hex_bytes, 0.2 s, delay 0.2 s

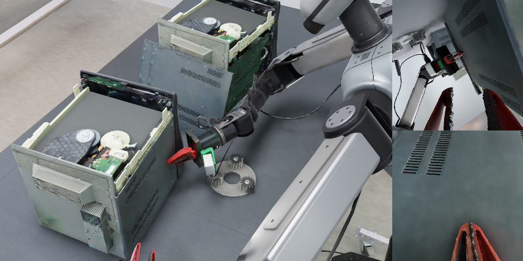R -64 888 843, -84 13 -53, -11 -99 -7, 0. L -111 873 561, 6 19 98, -89 -43 14, 25. Camera 1015, 0 68 73, 100 0 0

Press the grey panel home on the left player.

7D37FD8008007DD7FDA8A7FD8018177C17FB810FFF
